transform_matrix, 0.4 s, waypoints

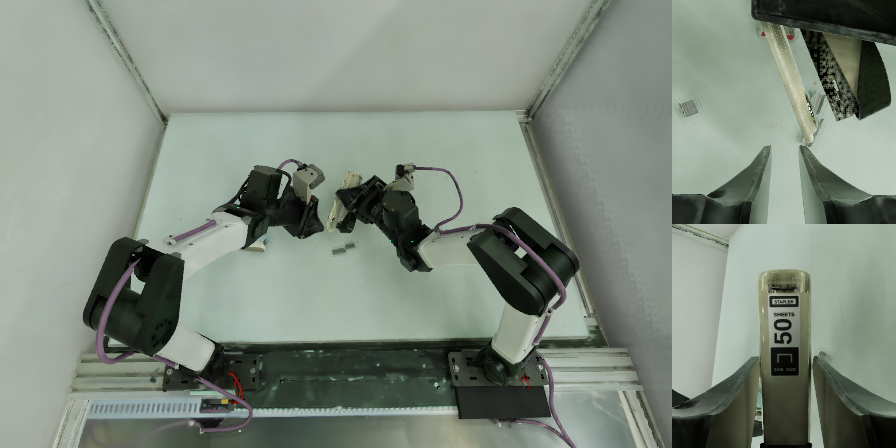R 385 8 116, 85 47 -23, 9 -57 -82, 38. L 320 80 96, 38 -72 -58, -74 -61 27, 19. Camera -104 35 867, 48 0 -88, -1 -100 -1
right matrix: 0.519 0.093 0.850 0.385 -0.675 -0.566 0.474 0.008 0.525 -0.819 -0.231 0.116; gripper: 0.038
left matrix: 0.552 -0.742 0.381 0.320 -0.330 -0.614 -0.717 0.080 0.766 0.270 -0.583 0.096; gripper: 0.019

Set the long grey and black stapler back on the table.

right matrix: 0.676 0.144 0.723 0.404 -0.375 -0.777 0.505 -0.041 0.635 -0.612 -0.471 0.115; gripper: 0.000
left matrix: 0.366 -0.904 0.223 0.302 -0.490 -0.390 -0.780 0.066 0.792 0.176 -0.585 0.069; gripper: 0.023
